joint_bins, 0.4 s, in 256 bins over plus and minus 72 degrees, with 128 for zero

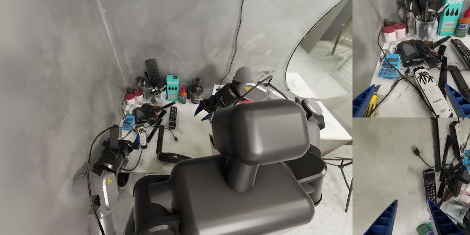R joints -76 -61 38 -113 83 -81 1, 381 -34 145, 15 51 -85, 32 79 53, 45. L joints 22 28 45 -145 -105 -60 -73, 349 339 113, 91 -23 -34, -24 -97 0, 101. Camera -78 165 722, 63 -10 -77, -17 -99 0

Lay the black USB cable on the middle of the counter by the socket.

92 166 163 149 142 117 108 83 128 128 128 128 128 128 128 255
